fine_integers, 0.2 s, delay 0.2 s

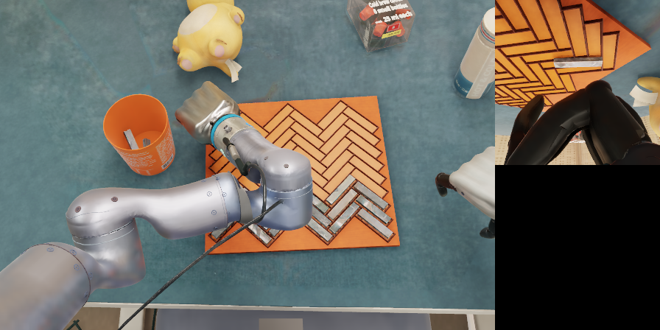R 303 -259 87, -23 26 -94, 76 65 -1, 70, tips -38 86 122, -51 143 130, -52 80 88, -62 79 67, -76 79 55. L 467 93 74, 43 -48 -76, 76 65 2, 71, tips 23 83 127, 39 142 134, 41 76 89, 54 80 72, 68 78 57. Camera -3 -3 862, 44 8 -90, 5 -100 -6
30261,-25900,8727,-11838,-25478,-2060,7044,-3800,8577,12167,-5103,14273,13049,-5194,7974,8808,-6218,7899,6749,-7636,7945,5515,46657,9273,7368,10443,22427,-3633,7090,2324,8312,12675,3908,14222,13387,4136,7629,8896,5440,7994,7228,6834,7797,5676

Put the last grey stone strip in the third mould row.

30271,-25966,8721,-11844,-25483,-2054,7635,-3780,8625,12124,-5108,14202,13055,-5193,7974,8808,-6218,7899,6749,-7635,7945,5513,47285,8572,6029,10077,22508,-3608,7631,2311,8356,12639,3912,14169,13392,4136,7629,8895,5440,7994,7227,6834,7797,5676
